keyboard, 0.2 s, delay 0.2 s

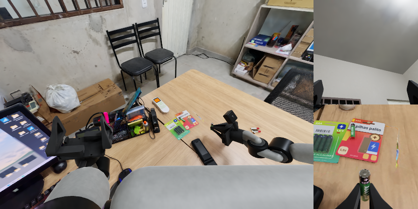R 263 525 349, -58 48 66, 75 -2 66, 9. L -180 230 175, 18 -95 26, 95 23 19, 89. Base. Camera 602, -2 72 70, 100 2 0

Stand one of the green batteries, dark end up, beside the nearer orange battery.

R> a10 f19 s10 i1 e1 j3 x9
